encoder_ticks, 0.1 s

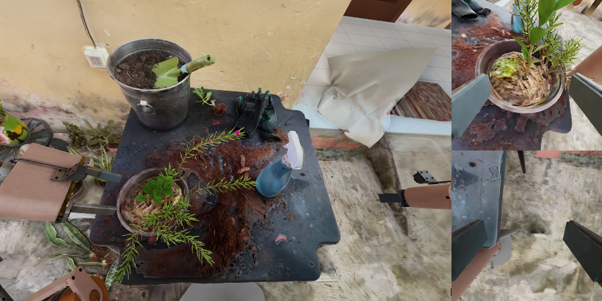R joints 121 -73 -80 -121 20 136 0, 373 -414 163, 29 0 -96, 1 -100 1, 78. L joints -120 -98 63 -99 -51 136 59, 438 295 168, -8 -84 -53, -96 -8 27, 78. Camera 269 117 605, 51 -17 -84, -12 -99 12
3423,1221,1134,673,2280,3600,2049,78,688,931,2763,925,1469,3599,2724,78

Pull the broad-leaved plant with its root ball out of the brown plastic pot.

3423,1221,1134,673,2280,3600,2049,78,680,912,2715,936,1420,3602,2819,78
